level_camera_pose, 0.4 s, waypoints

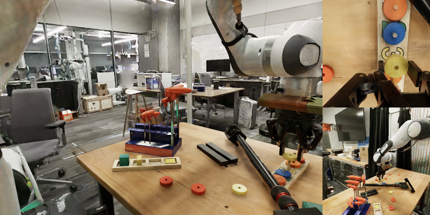R 357 253 506, 0 100 -1, -64 0 77, 35. Camera 315, -1 21 98, 100 3 0
R589563376500600499436500577035

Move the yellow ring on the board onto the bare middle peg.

R589563376500600500435500576001
